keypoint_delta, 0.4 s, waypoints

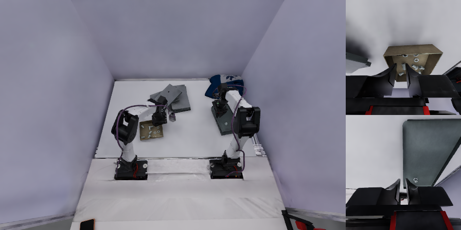R 330 885 504, -2 100 6, 98 1 21, 18. L -120 922 458, 12 99 1, 11 -1 -99, 29. Camera 969, 0 87 50, 100 0 0

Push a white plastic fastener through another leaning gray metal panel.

L512508501460501490454501498
